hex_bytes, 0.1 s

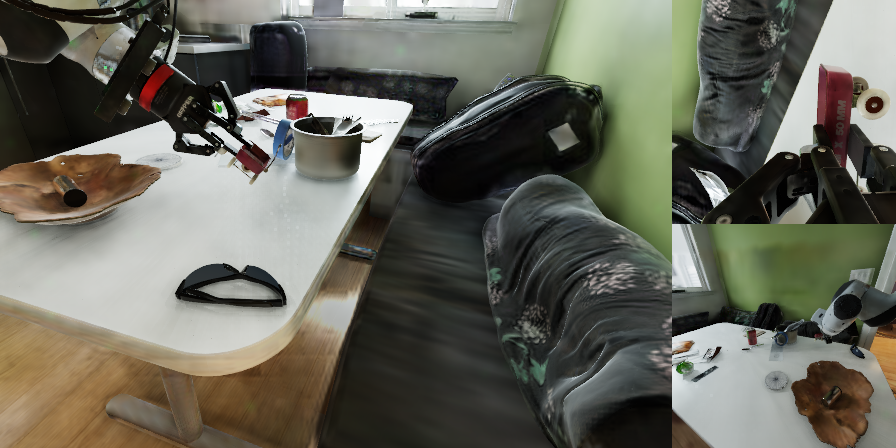R -147 186 554, 80 60 -4, -60 78 -18, 20. Camera 309, 2 50 86, 100 -4 0

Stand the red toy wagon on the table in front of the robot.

8007C58B086683F837FF5
